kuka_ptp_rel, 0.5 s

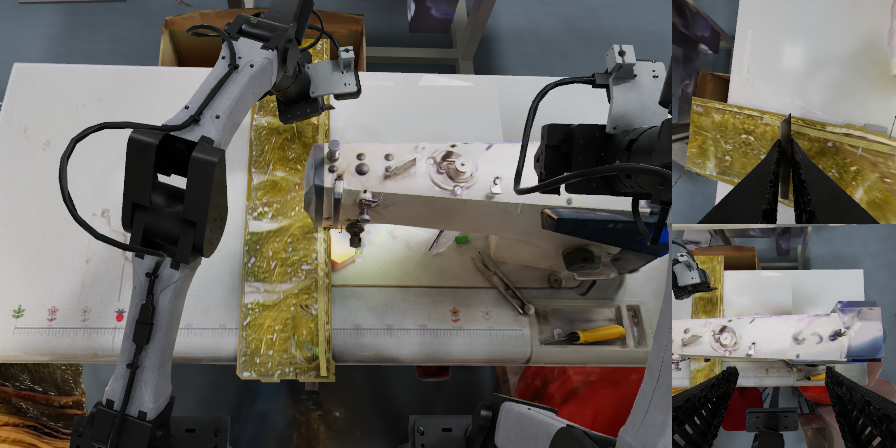R joints -14 77 100 -85 -5 -11, 275 -277 322, 47 -2 -88, -2 -100 1, 93. L joints -18 143 128 -54 14 61, 524 13 56, 24 -34 -91, -97 -17 -19, 12. Camera -21 15 845, 39 -4 -92, -1 -100 4

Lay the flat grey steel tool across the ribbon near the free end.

R: GRIP(93.6)
L: PTP_REL {A1 -0.02, A2 0.40, A3 0.72, A4 -0.37, A5 0.20, A6 0.20}
L: GRIP(7.8)
